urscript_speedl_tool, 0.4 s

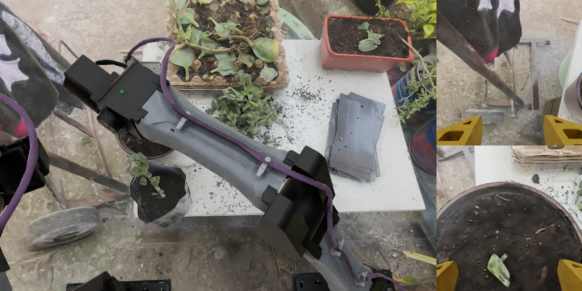R -119 579 279, -1 90 43, 100 0 2, 74. L -298 458 156, -26 72 65, 92 0 38, 43. Camera 719, 2 94 35, 100 -2 0

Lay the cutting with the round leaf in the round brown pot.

speedl(in_tool([-0.008, 0.145, -0.115, 0.14, 0.09, -0.27]), a=5) # right
rq_move(0) # right
speedl(in_tool([0.000, 0.000, 0.000, 0.00, 0.00, 0.00]), a=5) # left
rq_move(133) # left
